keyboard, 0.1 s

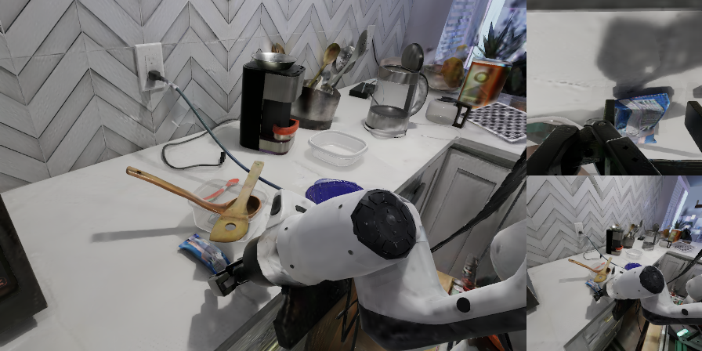R -30 444 397, -47 75 47, -70 -1 -71, 58. Camera 465, 3 52 85, 100 -7 0

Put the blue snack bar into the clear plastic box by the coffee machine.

> w1
